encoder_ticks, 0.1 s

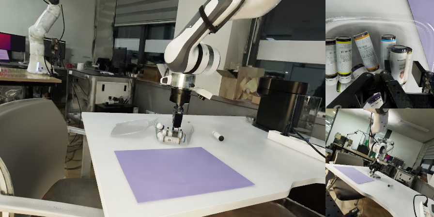R joints 1 50 10 -87 -10 135 -60, 689 119 45, -2 1 -100, -96 29 3, 39. Camera -11 384 275, 94 -28 -19, -25 -96 13
2060,2622,2166,1060,1938,3585,1371,39

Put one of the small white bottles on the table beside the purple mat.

2066,2627,2158,1061,1934,3601,1385,39
